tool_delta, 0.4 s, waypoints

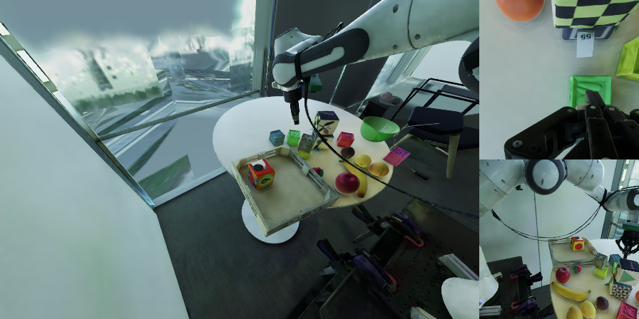R 266 402 632, 33 94 -7, -21 0 -98, 0. Camera 516, -1 72 69, 100 1 0

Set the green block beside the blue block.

R490504493500500501540
